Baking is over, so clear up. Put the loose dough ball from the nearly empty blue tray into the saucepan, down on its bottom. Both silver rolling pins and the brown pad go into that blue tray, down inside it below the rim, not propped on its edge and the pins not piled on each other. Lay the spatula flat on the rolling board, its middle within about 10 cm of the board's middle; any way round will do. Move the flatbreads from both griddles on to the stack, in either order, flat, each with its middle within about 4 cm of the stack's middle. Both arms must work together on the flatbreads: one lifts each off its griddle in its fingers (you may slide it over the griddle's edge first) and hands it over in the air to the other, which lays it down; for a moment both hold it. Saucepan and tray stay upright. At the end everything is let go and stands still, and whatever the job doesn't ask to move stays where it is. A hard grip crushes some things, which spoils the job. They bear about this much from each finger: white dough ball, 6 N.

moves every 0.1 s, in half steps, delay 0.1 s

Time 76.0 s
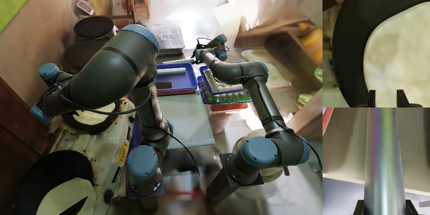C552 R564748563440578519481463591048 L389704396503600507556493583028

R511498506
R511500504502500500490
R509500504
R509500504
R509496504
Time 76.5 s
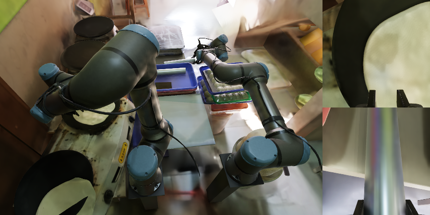C552 R566748564440578520481462591048 L389704396503600507556493583028

R508498503
R508500501500502498490
R506500503
R508500503
R505492505
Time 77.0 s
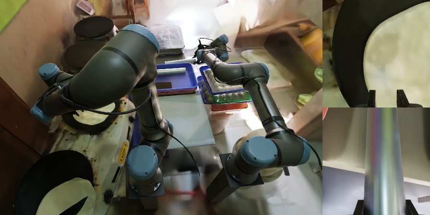C552 R568749564441578521482462591048 L389704396503600507556493583028

R506498503
R508500501
R508500501
R508500501502502500490
R508500503
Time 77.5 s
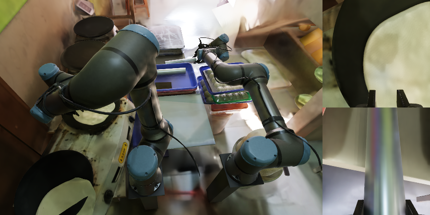C552 R569748565441578521482462591048 L389704396503600507556493583028

R508500503
R505492505
R504500501
hold
hold
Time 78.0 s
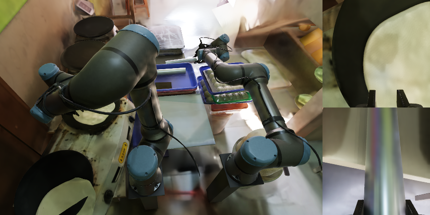C552 R570748565441578522483461591048 L389704396503600507556493583028

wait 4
R500500500500500500514
R500500500500500500511
R500500500500500500511
R500500500500500500507
hold
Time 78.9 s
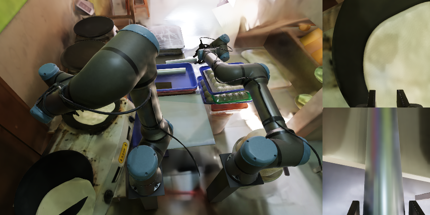C552 R570748565441578522483461591059 L389704396503600507556493583028

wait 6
R490500498
R480500497
R472500495498500498500
R470494497
R470494497499502496500
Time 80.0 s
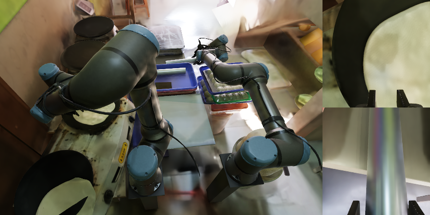C552 R567749564442578521482462591059 L389704396503600507556493583028

R470494497
R472492497
R472492497500500498500
R472494497499502496500
R470494497
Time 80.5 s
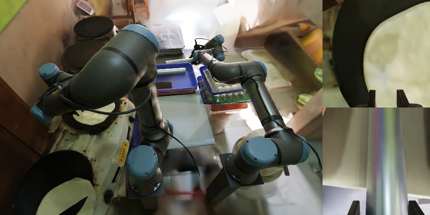C552 R561750563443580521482463591059 L389704396503600507556493583028

R472494497
R472494497500500498500
R472492497
R470492497499502496500
R470492497
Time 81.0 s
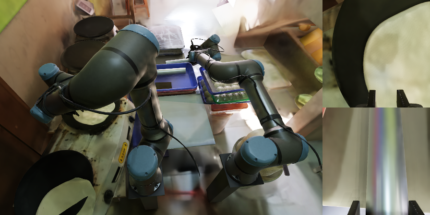C552 R554750562445581521482464592059 L389704396503600507556493583028

R470494497
R482494499
R482494499500500498500
R482494499
R480496498498502498500
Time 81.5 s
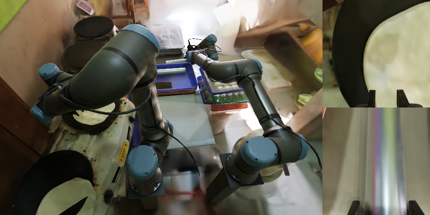C552 R549750561447582521482465592059 L389704396503600507556493583028

R482494499
R482494499
R482496497500500498500
R488494500
R494494501500500498460
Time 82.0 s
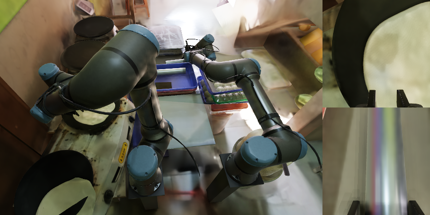C552 R545750561448583521483466592059 L389704396503600507556493583028

R498494502500500500460
R498496500500500500460
R498496500500500500460
R498496500500500500460
R498496500500500500460
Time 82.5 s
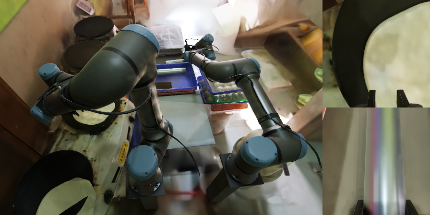C552 R545750561448583521483466592048 L389704396503600507556493583028

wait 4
R500490502
R500482502
R500476500
R500476500
R500476500
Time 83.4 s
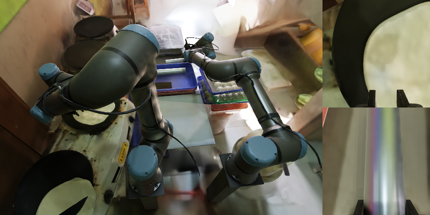C552 R545746561448583521483466592048 L389704396503600507556493583028

R500476500
R500484500
R500494500
hold
hold
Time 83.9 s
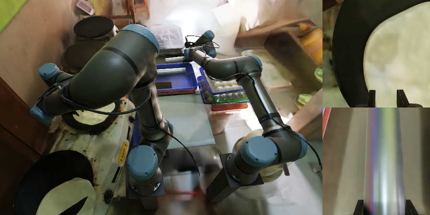C552 R545743561448583521483466592048 L389704396503600507556493583028

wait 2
R491488492498502500490
R471454470494502499490
R446410438488504498490
R431374409486504498490
R432370390484504497490
R445388395486504498490
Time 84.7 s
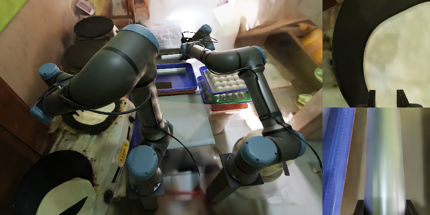C552 R534724546450585515485474595048 L389704396503600507556493583028

R465424425490502498490
R484466463
R498490489
hold
hold
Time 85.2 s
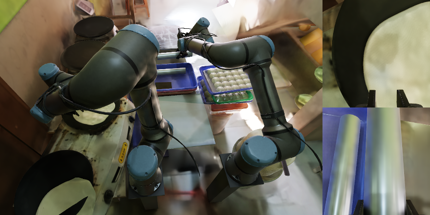C552 R530715537451586512485479597048 L389704396503600507556493583028

hold
R494504487
R482522454496502499490
R466542407490504498490
R458554369486506498490
R463556353484506497490
R473548363486506498490
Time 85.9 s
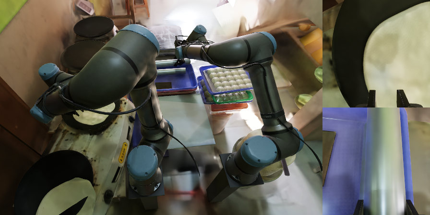C552 R524722519452587508488485598048 L389704396503600507556493583028

R485532404492504499490
R494512454
R498502489
hold
hold
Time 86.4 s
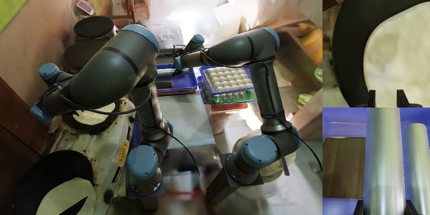C552 R521727504453588505490489599048 L389704396503600507556493583028

hold
R500510502
R499520504
R499528504498498500490
R501530504
R502530502
R502532502
R500532502
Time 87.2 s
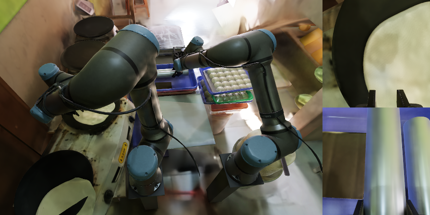C552 R521732504453588504489490599048 L389704396503600507556493583028

R500532500
R500530500
R500530500
R500530498
R500526500
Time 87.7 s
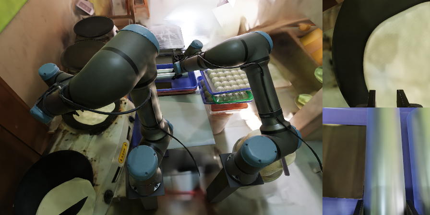C552 R521738505453588504489490599048 L389704396503600507556493583028

R500516500500500502514
R500510498500500502510
R502504500500500500510
R502508498500500500506
R502506498
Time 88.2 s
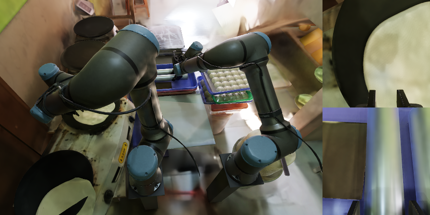C552 R521740505452588504489489599058 L389704396503600507556493583028

R500504498
R503506496
R502506498
R502504500
hold
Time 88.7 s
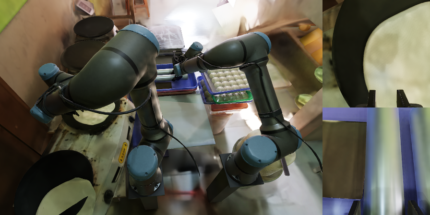C552 R521741504452588504489490599057 L389704396503600507556493583028

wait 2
R502490500
R504480501
R504470499
R504468499
R504468499
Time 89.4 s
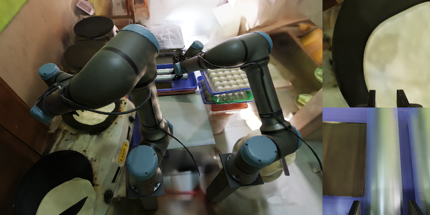C552 R522738504452588504489490599057 L389704396503600507556493583028

R506468501
R506468501
R506468499
R504468499
R504468499
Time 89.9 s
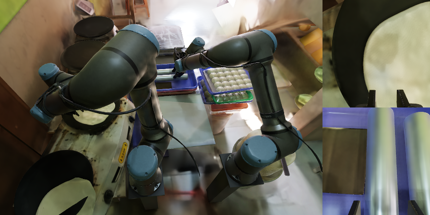C552 R523732504452588504489490599057 L389704396503600507556493583028

R504468501
R504466501
R504466499
R504466501
R504468501
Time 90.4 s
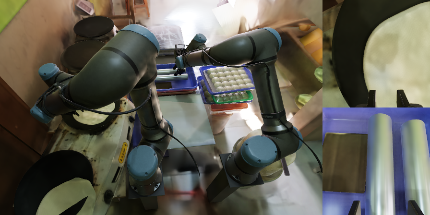C552 R524725504452588504489490599057 L389704396503600507556493583028

R504468499
R504466501
R504466501
R504478501
R500484500
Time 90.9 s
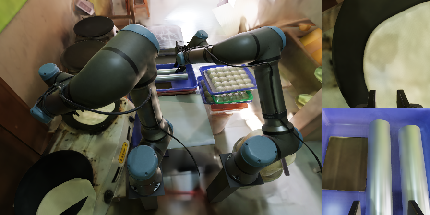C552 R525720504452588504489490599057 L389704396503600507556493583028

R500492500
R498494500
R498494500
R498496500
R498496500
hold
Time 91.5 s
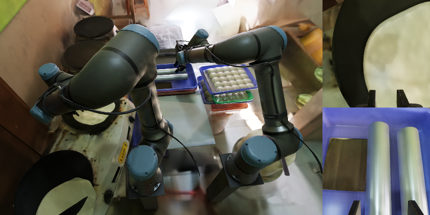C552 R525719504452588504489489599057 L389704396503600507556493583028

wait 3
R522498500498504498500
R588496497493520493500
R681494487488542488500
R773492463481564482500
R836490424477580480500
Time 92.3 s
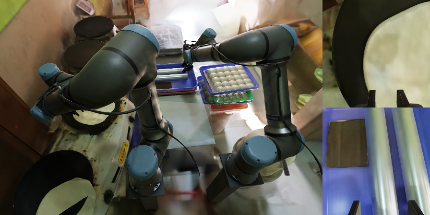C552 R552718501459591508510496599057 L389704396503600507556493583028

R730492439484556485500
R747494402482562485500
R781498347477576482500
R751498358480568484500
R728500327480570484500
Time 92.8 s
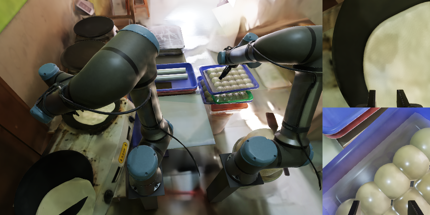C552 R616716474478597510563506577057 L389704396503600507556493583028

R727506276476580484500
R701506296478572486500
R656508286480568486500
R636512260480570486500
R617512285482562487500
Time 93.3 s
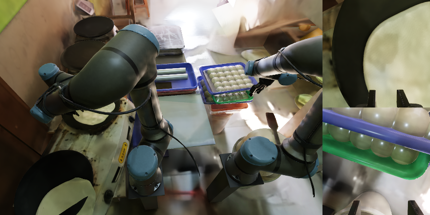C552 R656718426492600502595507531057 L389704396503600507556493583028

R576510310484552489500
R555514315483550491500
R555516282484558489500
R527512369489536492500
R510506443494514497500
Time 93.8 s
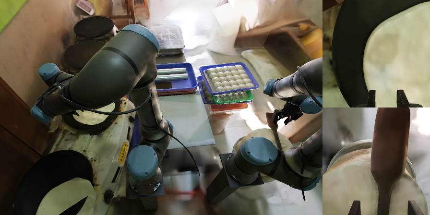C552 R669721387499600493600501494057 L389704396503600507556493583028

R504502487
hold
hold
hold
R500510498
R499520494
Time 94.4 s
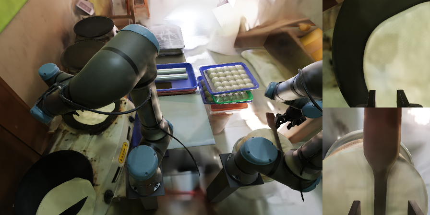C552 R670721383499600491600500491057 L389704396503600507556493583028

R497528491
R498528489
R498528489500502500500
R496528489
R496530489
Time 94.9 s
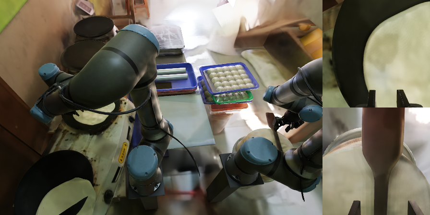C552 R669727381499600491600500490057 L389704396503600507556493583028

R495530491
R497530493500500500495
R499528496500500500495
R499520496500500500495
R500518498
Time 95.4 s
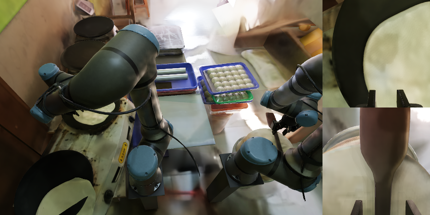C552 R669733380499600491599500490052 L389704396503600507556493583028

R498518498
R500520498
R498518498
R500516498
R498512498
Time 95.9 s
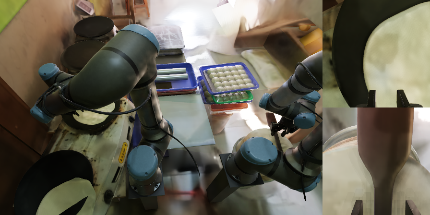C552 R669737380499600491599500490052 L389704396503600507556493583028

R500506500500500500460
R498502500500500500460
R500502500500500500460
R500502500500500500463
R500502500500500500475
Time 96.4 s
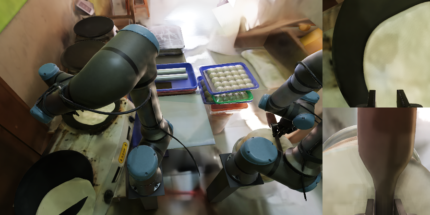C552 R669738380499600491599500490025 L389704396503600507556493583028

R500500500500500500475
R500500500500500500475
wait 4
R500492500
R500484500
R500476500
R500476500
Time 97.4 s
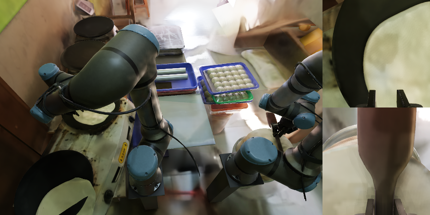C552 R669736380499600491599500490025 L389704396503600507556493583028

R500476500
R500476502
R502482502
R502492502
hold
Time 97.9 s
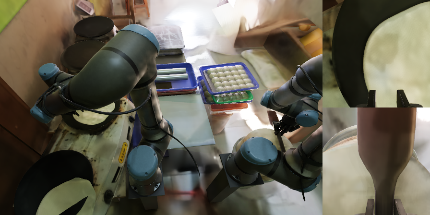C552 R669732380499600491599500490025 L389704396503600507556493583028

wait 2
R494496511500498500490
R477486537500490500490
R448472574500480500490
R416458605500470500490
R385448624500462500490
R358440623500458500490
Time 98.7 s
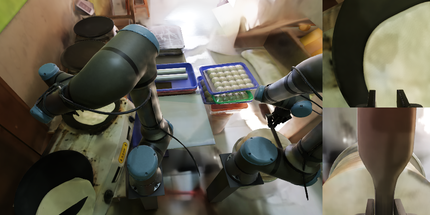C552 R656725396500600491600500507025 L389704396503600507556493583028

R338434613500454500490
R327432593500456500490
R331434572498458500490
R347442548498464500490
R379454529500472500490
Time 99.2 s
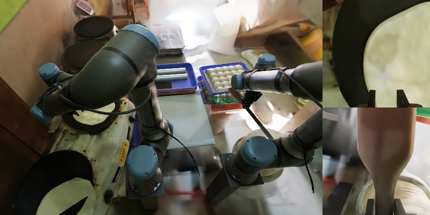C552 R622712415504599491593500537025 L389704396503600507556493583028

R422470515500482502490
R464486506500492502490
R492496501
hold
hold
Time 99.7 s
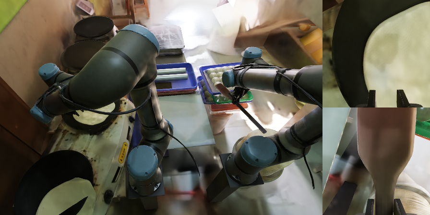C552 R609707418504599491589501546025 L389704396503600507556493583028

hold
R482504509500496500490
R436518537502486500490
R368538568502472500490
R299562582502460500490
R244584570500452500490
R212604542500448500490
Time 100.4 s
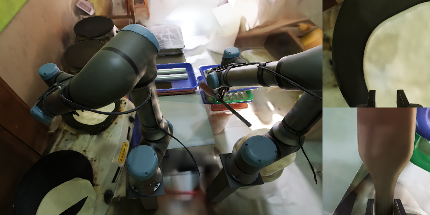C552 R583715429505600493578501562025 L389704396503600507556493583028

R310572515500466500490
R317576490500468500490
R317580470500468500490
R283598453500460500490
R365566458500476500490
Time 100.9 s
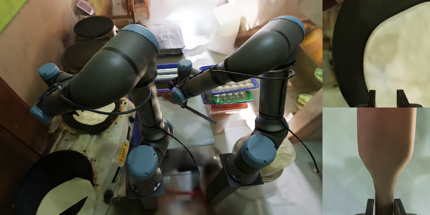C552 R533735430507600495555501583025 L389704396503600507556493583028

R439530477500490500490
R485508493
hold
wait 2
R501510496
R503518492
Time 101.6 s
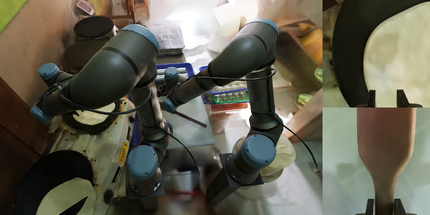C552 R521741426507600495549501587025 L389704396503600507556493583028

R506526487
R506526487
R504518491
R503516492
R503516492
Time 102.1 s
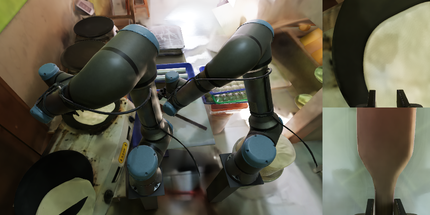C552 R522745424507600495549500587025 L389704396503600507556493583028

R506518491
R503518494
R503518496
R500516498
R500508498500500500515
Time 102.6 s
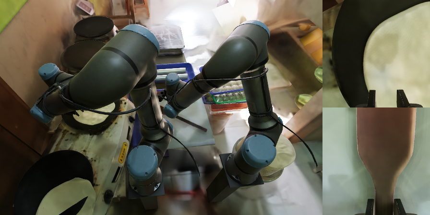C552 R522749423507600495549500587025 L389704396503600507556493583028

R500504498500500500515
R500502498500500500515
R500500500500500498510
hold
hold
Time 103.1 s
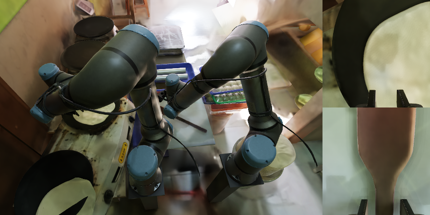C552 R522750423508600495549500587040 L389704396503600507556493583028

hold
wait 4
R500492500
R500484500
R500478500
R498476502
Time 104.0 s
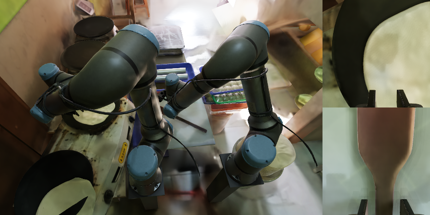C552 R523748423508600495549500587040 L389704396503600507556493583028

R498474502
R498474502
R498482502
R498492500
hold
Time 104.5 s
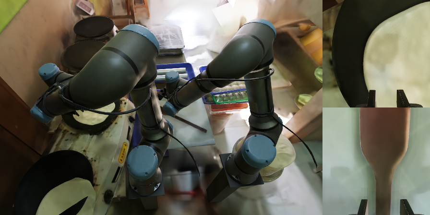C552 R523744423508600495549500587040 L389704396503600507556493583028

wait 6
R504500501496498499500
R517502497489494496500
R534502494475490493500
R551500489463488489500
R559492486453490490500
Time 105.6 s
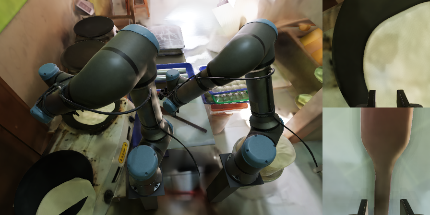C552 R527744422512598483545510589040 L389704396503600507556493583028

R560482482448490493500
R556472481450492497500
R550468482453494502500
R539470485463498504500
R524480490475500504500
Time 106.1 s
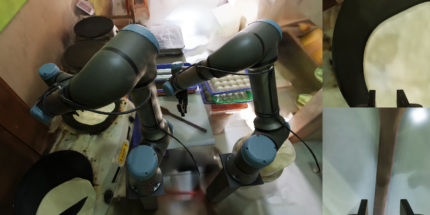C552 R539738418516586452540538583040 L389704396503600507556493583028

R509490495490500500500
hold
hold
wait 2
R502500498496500501500
R509494497491500503500
